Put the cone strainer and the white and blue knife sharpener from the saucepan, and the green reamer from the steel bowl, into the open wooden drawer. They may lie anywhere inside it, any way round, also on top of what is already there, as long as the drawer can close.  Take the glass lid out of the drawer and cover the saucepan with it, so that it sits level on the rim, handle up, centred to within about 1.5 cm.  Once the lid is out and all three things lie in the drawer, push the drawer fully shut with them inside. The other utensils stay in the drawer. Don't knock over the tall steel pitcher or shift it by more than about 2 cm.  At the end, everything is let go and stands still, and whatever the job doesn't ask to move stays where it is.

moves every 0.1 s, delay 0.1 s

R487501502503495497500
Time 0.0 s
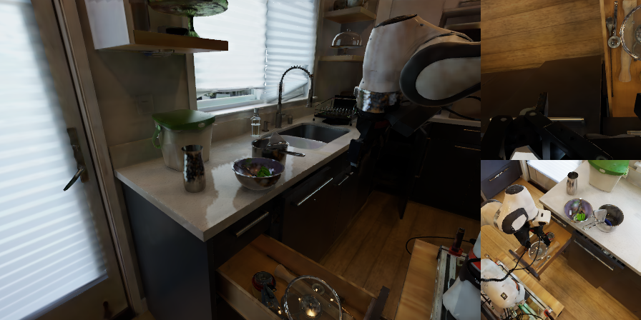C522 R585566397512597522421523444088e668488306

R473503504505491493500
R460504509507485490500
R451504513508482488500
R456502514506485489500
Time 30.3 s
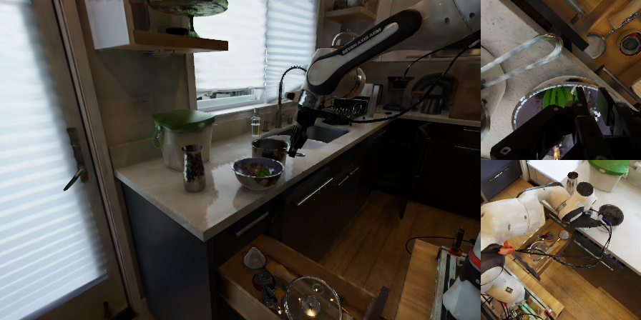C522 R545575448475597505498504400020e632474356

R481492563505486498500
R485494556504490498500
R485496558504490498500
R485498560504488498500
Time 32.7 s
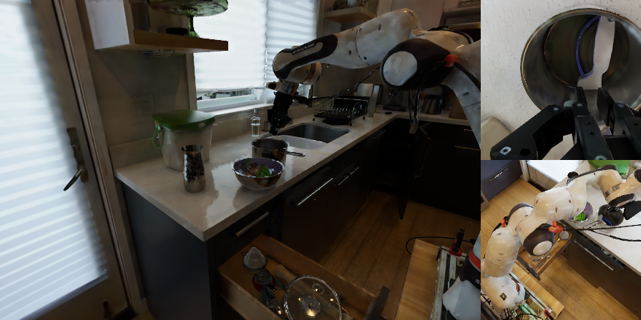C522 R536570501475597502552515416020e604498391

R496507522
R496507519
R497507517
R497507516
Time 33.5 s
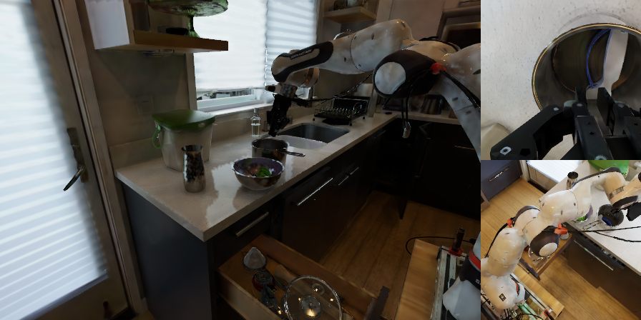C522 R536573506475597502553516417020e603503395

R497495500
R499497498
R501499497
R502501497
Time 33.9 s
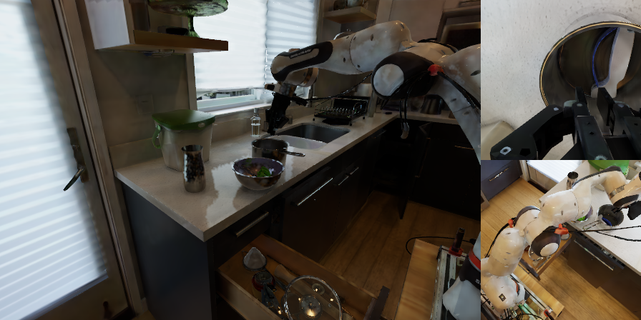C522 R535571507474597503553517417020e603504396

R502501497
R502501497
R502501497
R502501497
R502501498
R501500498
R501500498
R501499498
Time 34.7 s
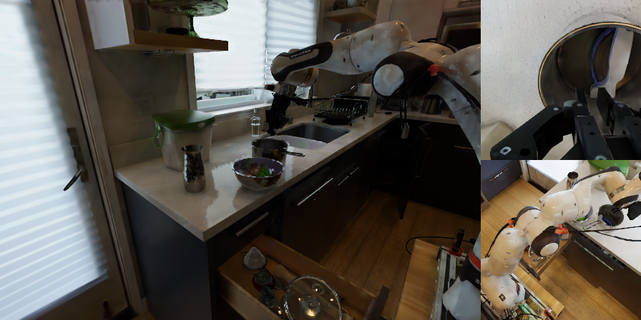C522 R535572507474597503553517417020e603504396

R501499498
R501498499
R501498499
hold
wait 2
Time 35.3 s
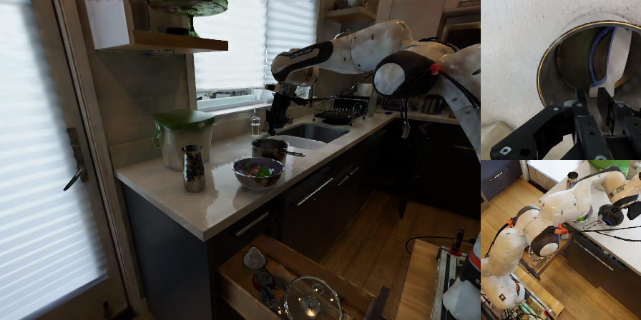C522 R535571506474597503553516417020e603503396

hold
hold
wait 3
R499510500
R499519499501500498500
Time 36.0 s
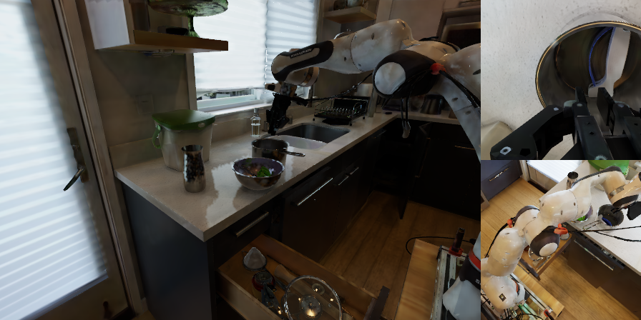C522 R535572506474597503552516416020e603503395

R499531497502501498500
R499540496503501497500
R499544496503501496500
R500545495503501496500
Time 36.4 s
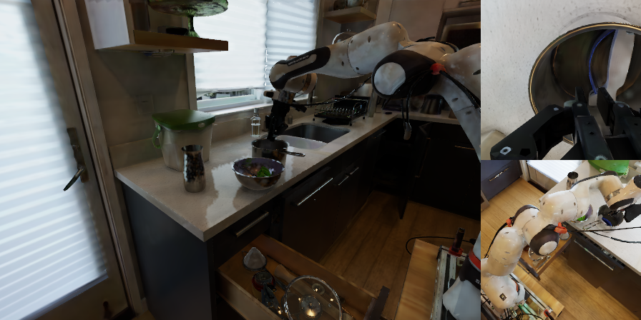C522 R534580505475597504552517416020e602503394

R500542498503501496500
R500539500503501496500
R500536503503500496500
R498533505503500497500
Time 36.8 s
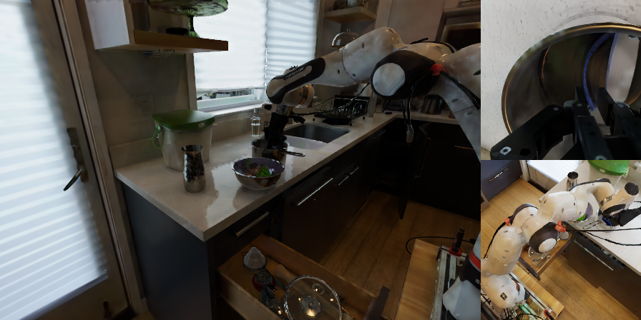C522 R534592503478597505551517416020e600504393

R497530507503500497500
R496528508
R496522508
R496517507
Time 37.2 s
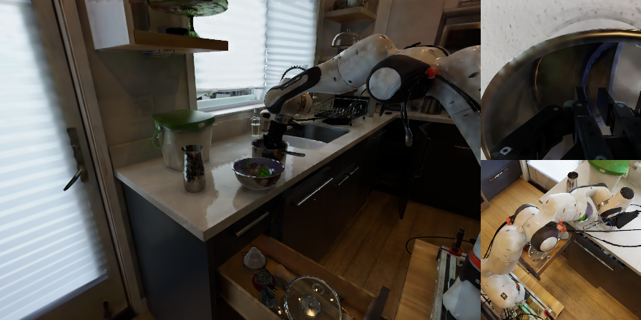C522 R533600503479598507551517416020e598506394

R496512507
R496509507
R496507506
R496506506
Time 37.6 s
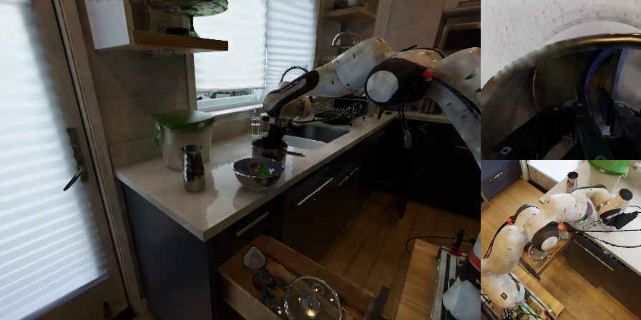C522 R533602503480598507551517416020e597507395

R496505506
R497505506
R497505506
R497505506
R497503505
R497501505
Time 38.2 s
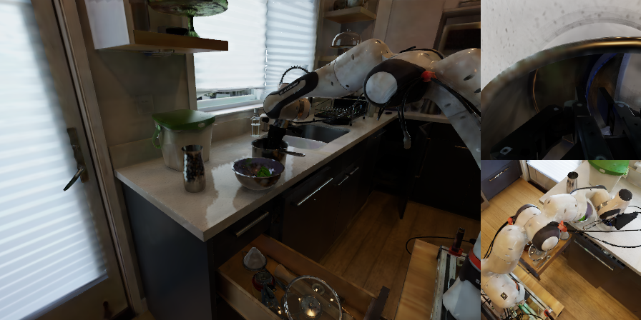C522 R533604504480598508551517416020e597507395

R497499504500500500480
R498498502500500501480
R500499501499500501483
R501499500499500501492
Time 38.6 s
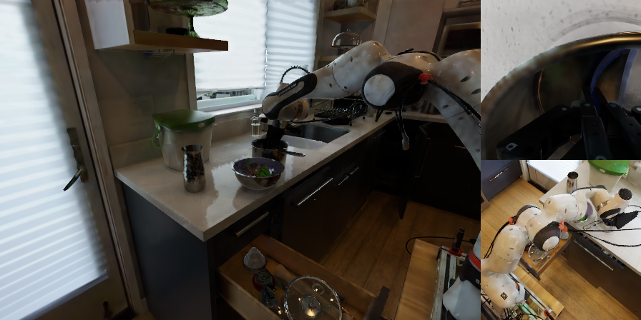C522 R532603505480598509551518416007e596509395

R504494496498500500494
R506488493498500500494
R506472493498500500494
R506458493
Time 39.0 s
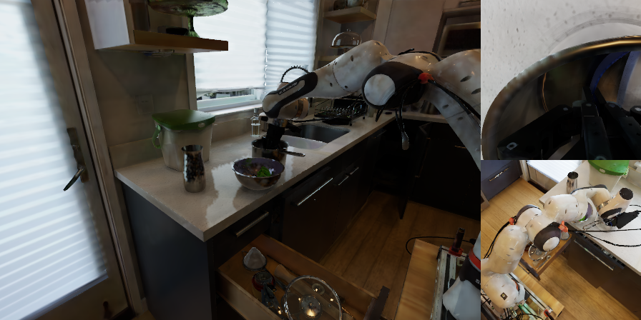C522 R532602506480598509551518416005e597508396

R506445494
R505437494
R505434495
R505436495
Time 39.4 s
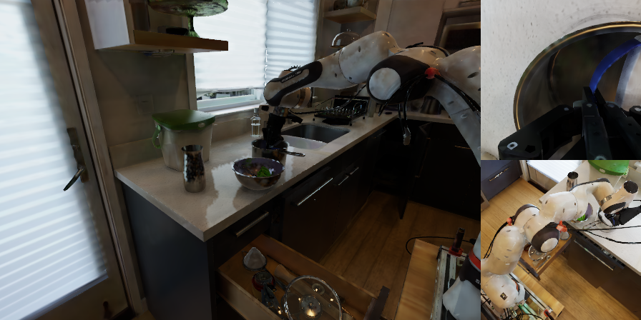C522 R532589506479597508551518416004e599505394

R505445495
R505455496e510490497
R505471496e508493498
R504483495
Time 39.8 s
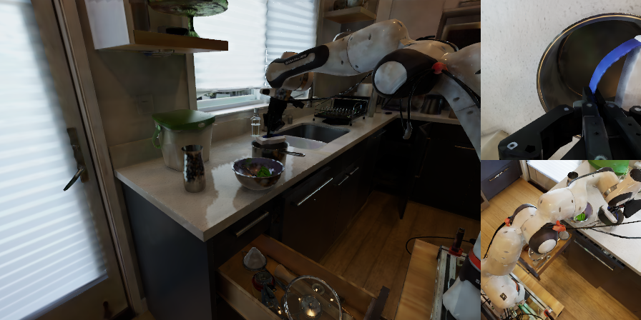C522 R532574506479597509551518416004e601503393

R503491494
R502494493
R501494493
R501494493
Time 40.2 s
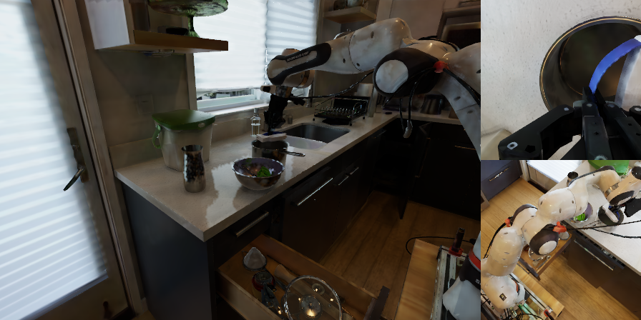C522 R533572506480598509551518416004e602502394

R501494494
R501495495
R501496496
R501498497
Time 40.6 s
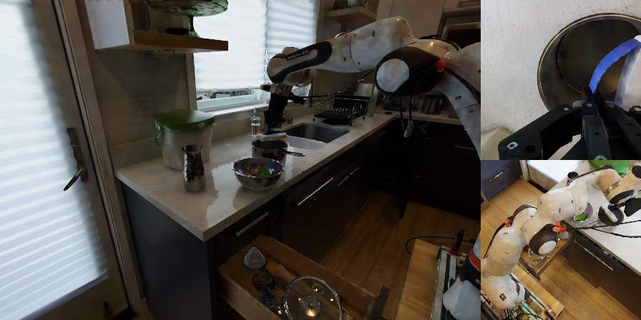C522 R533571505480598508551517416004e602502394

R501500498
R501502499
R501503499
R501503499
R501502499
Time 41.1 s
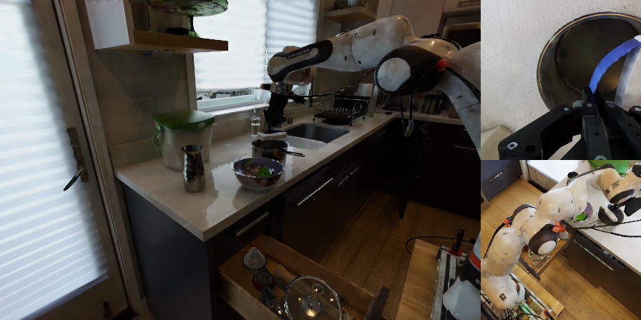C522 R533570505480598507551517416004e603502393

hold
hold
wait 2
R499494486498504500496
R499490472495507501496
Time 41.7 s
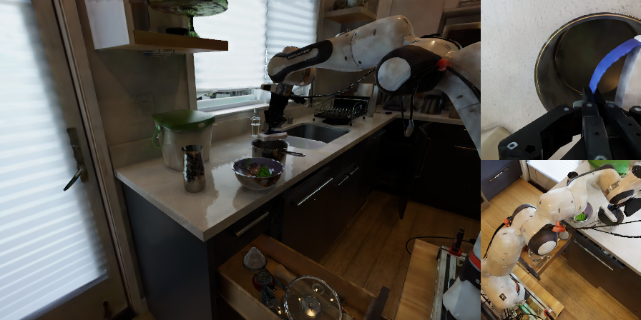C522 R534571504480598507551516415004e603501393

R499489468494508501496
R500486459492509501496
R502486454491511501496
R503486449490512501496
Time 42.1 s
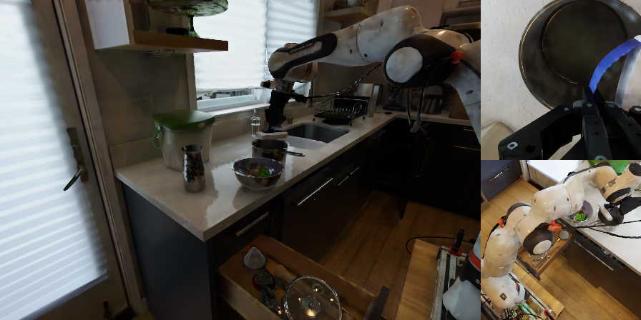C522 R533568496479598504544513411004e604496389

R503489459491510501496
R504490457491510502496
R504492456491511502496
R503492451490512503496
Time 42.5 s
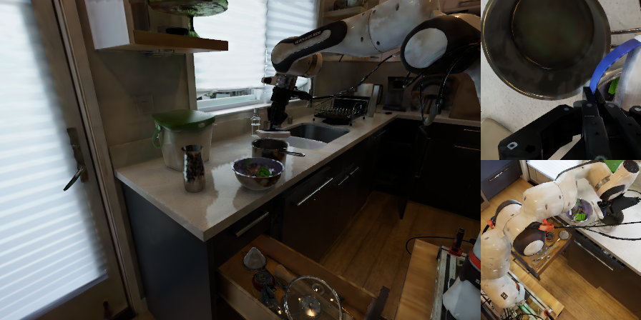C522 R533564486479598499535506407004e607491383

R502493459492510503496
R501493456492510503496
R501493454491511504496
R500494450491512504496
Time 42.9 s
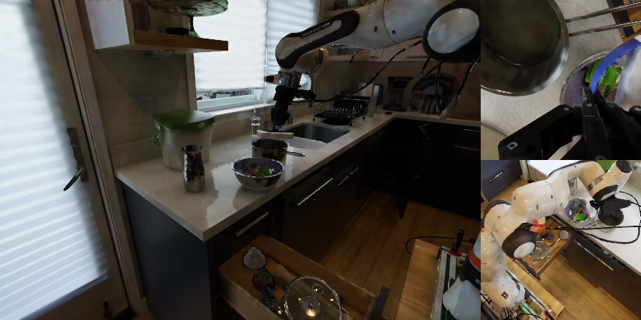C522 R534562472478597493525499403004e612485375

R499495460493510504496
R499497459493510505496
R499500458494511505496
R499502454494512506496
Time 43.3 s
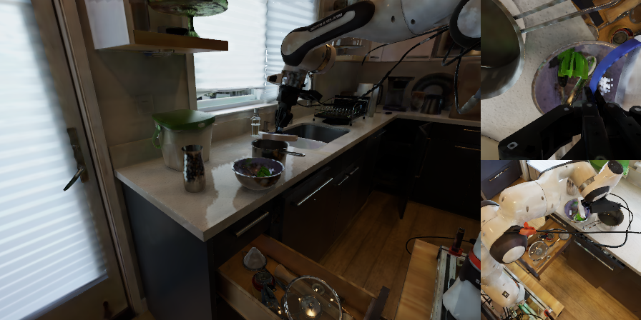C522 R535561459477597488516492402004e617480368

R498501463495510505496
R499505462496509505496
R499508462497509505496
R500513459497510505496
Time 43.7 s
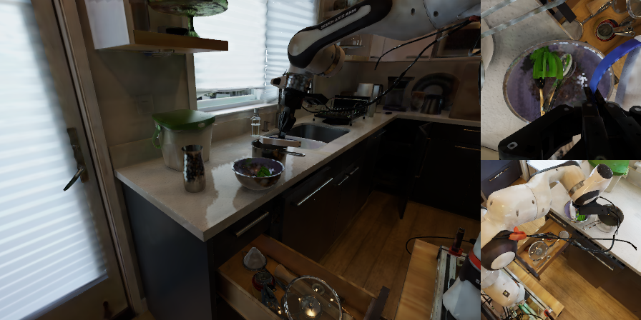C522 R535563447475596486507488401004e623477362

R499510467498508505496
R500514467498508505496
R500518468499508505496
R500523466499508505496
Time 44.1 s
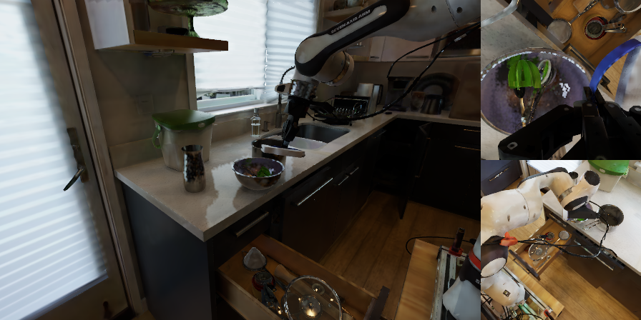C522 R536568436473595487501487401004e628475356

R499518473499507504496
R499520474499507504496
R498522474499508504496
R497527472499509503496
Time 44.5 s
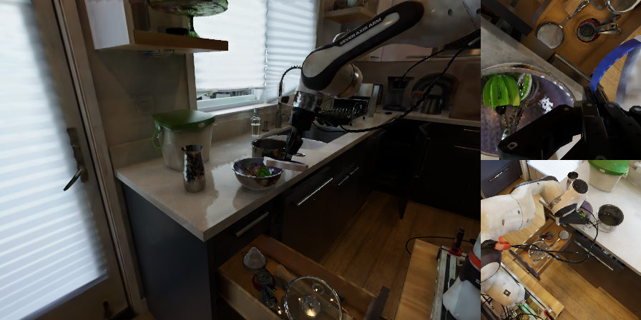C522 R538576427472595488497486401004e632474352

R497521478498508503496
R496523478498509503496
R496524480498511503496
R496529478498512502496
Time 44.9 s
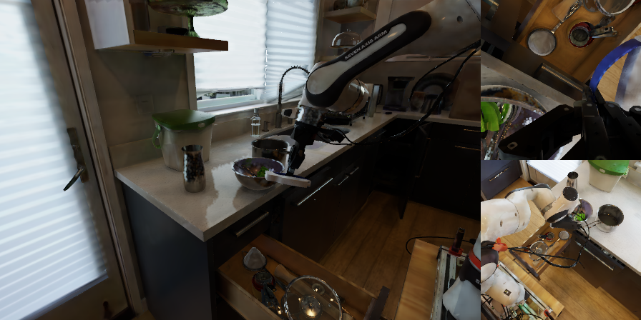C522 R538585419472595489491486401004e633473350

R496523482498510502496
R496525481499511502496
R496526481499512502496
R497531479500514501496
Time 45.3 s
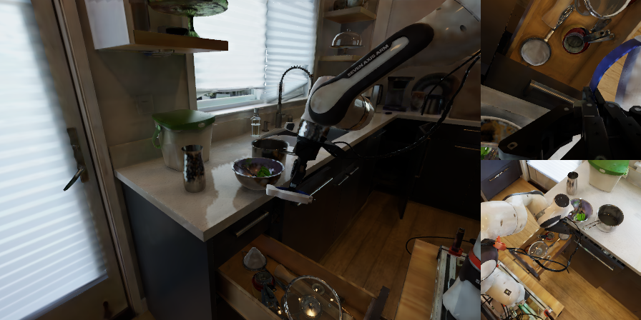C522 R539595411472596491482485403004e633473349

R496524484500512501496
R495528485499514499496
R493531486498518498496
R492533489498518498496
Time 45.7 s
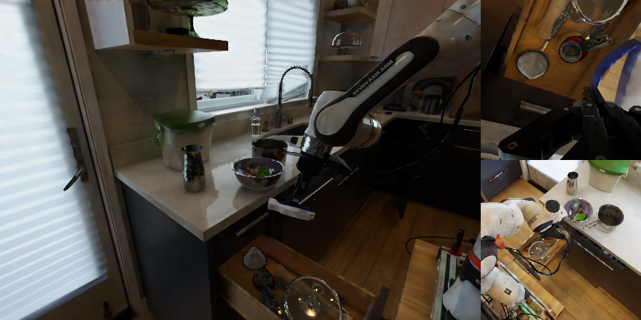C522 R540602405473596494473486405004e632473348

R490538490497521495496
R488542491496524493496
R486543495495526491496
R485544498495526490496
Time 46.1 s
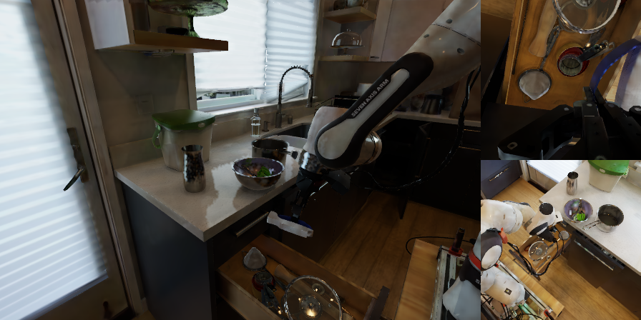C522 R541613398478597496452486413004e626474350

R482544501494526490496
R478543504494527491496
R475544507494527491496
R474545508495527490496
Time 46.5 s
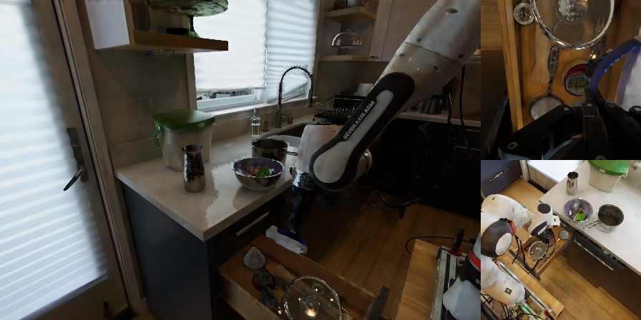C522 R540625394487599495431487429004e616477355

R473548510496528490496
R472550512496528490496
R470552515498526491496
R468553517500524492496
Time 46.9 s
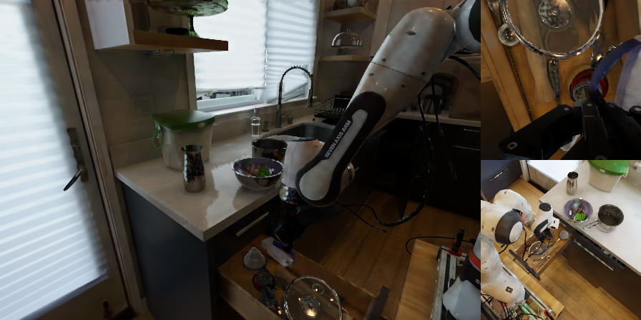C522 R535636393494600492414491450004e604483361

R469549518502520493496
R465547521507515497496
R462546524511510499496e449542501
R459546525514507501496e449544494
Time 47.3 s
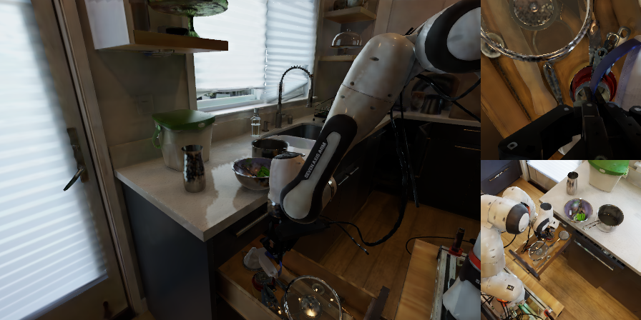C522 R530646393498600493406496465004e593491363

R457545527518502503496
R455544529522498505496
R465534526518497504496
R465532526519494505496
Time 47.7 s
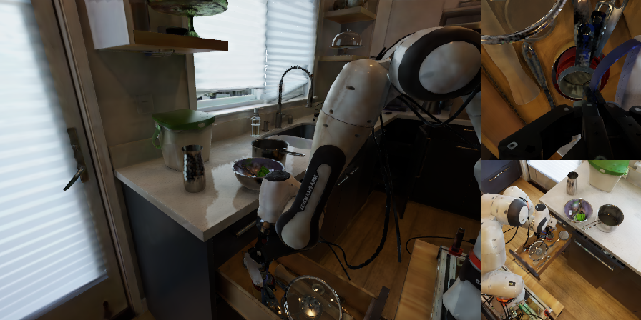C522 R519658397494599510406498467004e579501359

R465529530520493506496
R471522530518494505496
R472524529516495504496
R474523527514495503496
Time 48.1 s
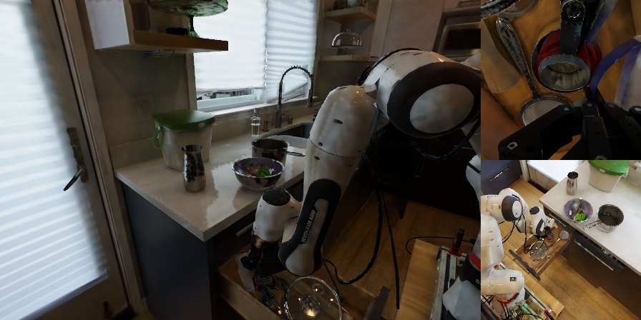C522 R512664400488596525408499461004e570511350

R474522528513496503496
R476520527512496503496
R480515524509497502496
R482514522507498502496
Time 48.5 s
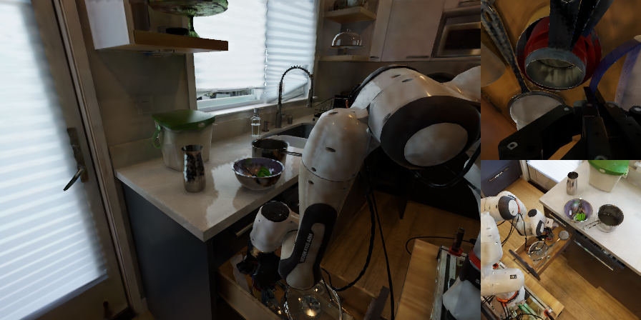C522 R508669403484593532410500457004e566519345

R486514521505499501496
R488514522505500501496
R487514521505500501496
R487513521504500501496
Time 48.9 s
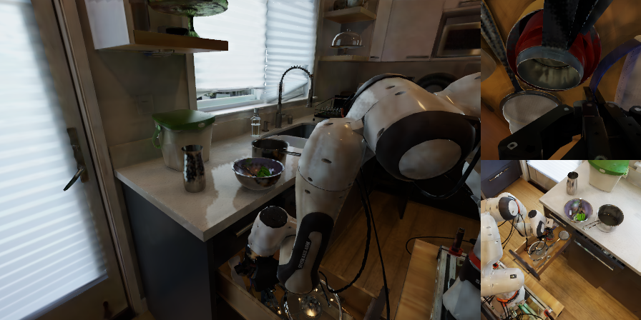C522 R506672404484593534410500456004e564523344

R486513521504500501496
R487510520504500501496
R489508519504500501496
R490506517503500501496
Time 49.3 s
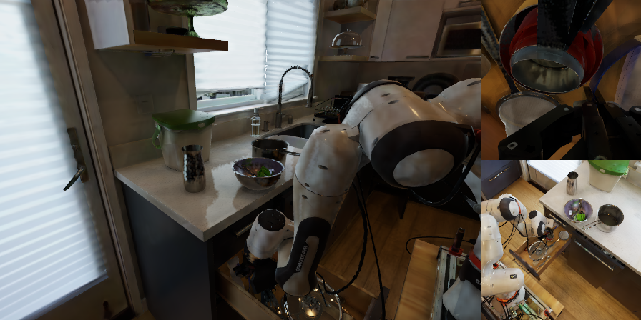C522 R505674405484592535410501455004e563525344

R491504517503501501496
R491503517503501501496
R491504516503500501496
R493504514
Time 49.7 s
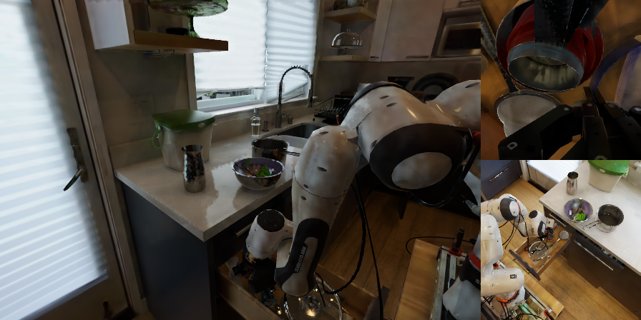C522 R504674406483592536410501456004e562526344

R495504509
R497503505
R498501501
hold
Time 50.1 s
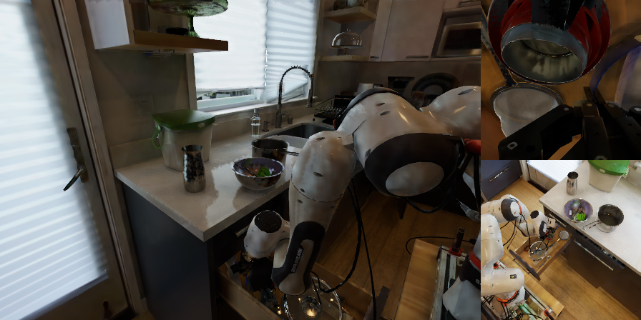C522 R503676410483591537411502455004e561529344

R500498499
R501498499
R502498499
R502498499
R502498499
R502498499
R502498499
R502498498
R502499498500500500514
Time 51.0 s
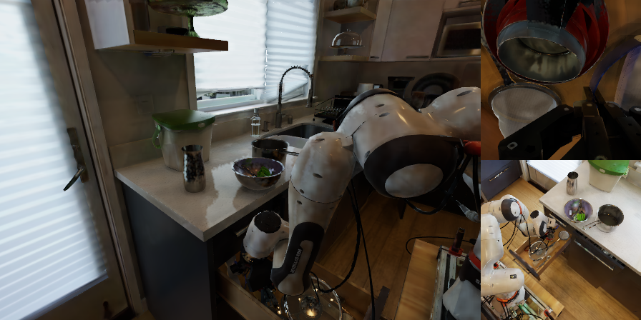C522 R502676410483591538410501456004e561529344

R502499498500500500513
R502499498500500500513
R502499498
R502499498
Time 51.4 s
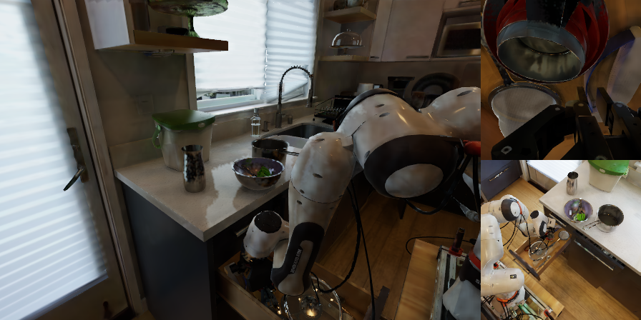C522 R502676410482591538410501456017e561529344

R502499499
hold
hold
hold
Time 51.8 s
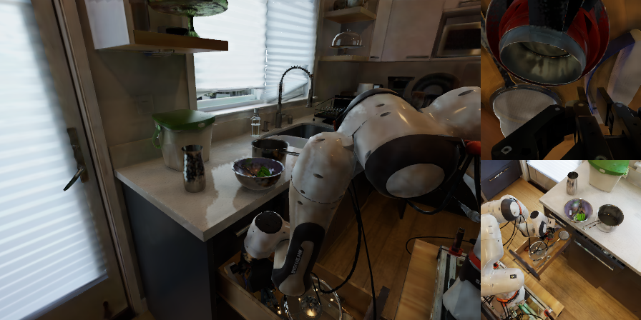C522 R503676409483591538410501456017e561529344

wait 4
R502490496
R504480491500501499500
R512463483498504499500
R519451476496508499500
R531444472493515498507
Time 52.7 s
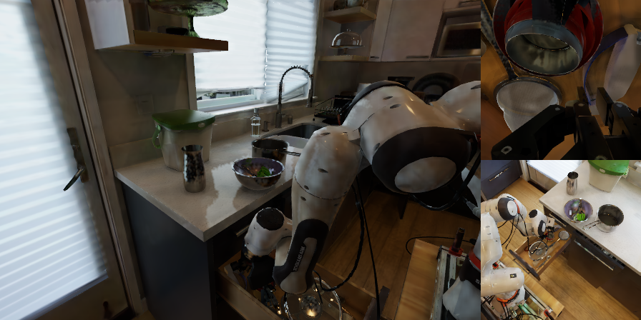C522 R503670408482591538410501457017e563524341

R539442470490521497507
R542450473488524497509
R542459476487526497500
R538471483487527498500
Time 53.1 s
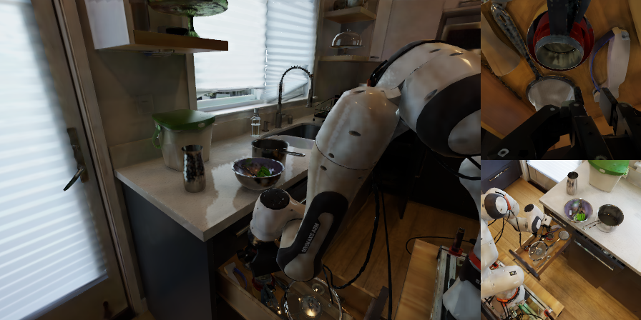C522 R512655401490594534403499474026e572509337

R535479489488527498500
R530486493489527498500
R527490496489527498500
R524494497489527499506
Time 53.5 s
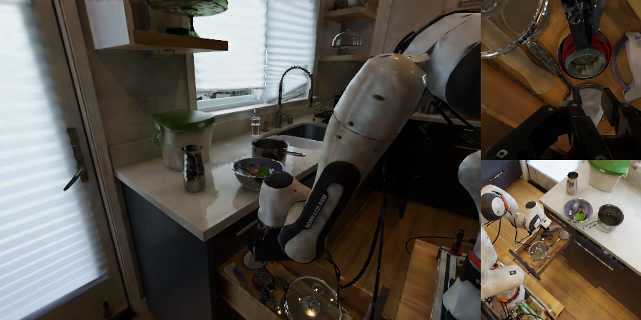C522 R521650398499597525400499498028e579499338

R522495499489527499506
R521497501489527499507
R519497500489528499500
R517498499489528499500
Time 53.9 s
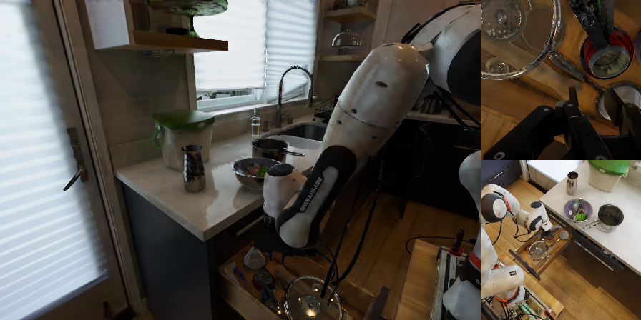C522 R531649398506599514404502527035e582496341

R516498498489528499500
R514499498489527499500
R513499498489527499500
R512499499489528499500
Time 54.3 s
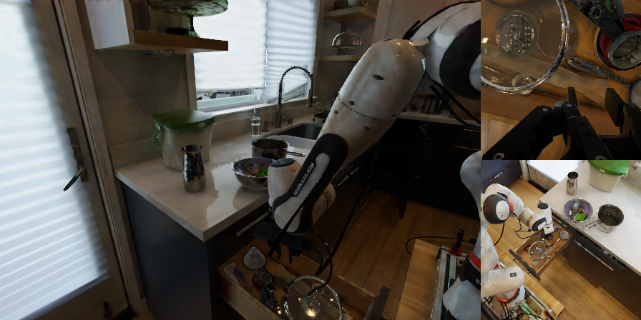C522 R537649398510599503415507552036e584495345

R511498499489528498500
R510498500489528498500
R508498500489528498500
R507497501489528498500
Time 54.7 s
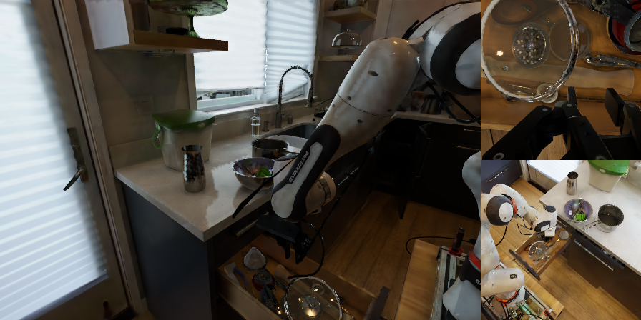C522 R544649398512599490432515572036e585494349

R506497502490528498500
R505497503490528498500
R505497504490528498500
R505497504489528498500
